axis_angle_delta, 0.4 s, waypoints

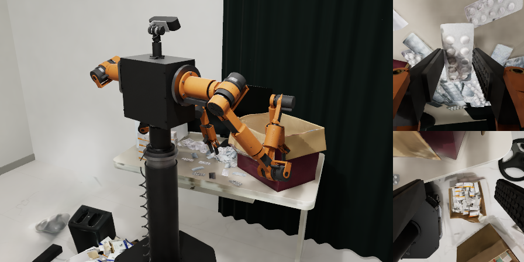R 374 -404 215, 25 1 -97, -1 -100 -1, 73. L 508 68 83, 33 -8 -94, 11 99 -4, 33. Camera -1033 -1088 918, 72 61 -34, 64 -76 0

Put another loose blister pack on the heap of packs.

left position: 1.4 0.7 0.2; rotation: -0.37 -0.90 -0.24 0.9; gripper: 2.3
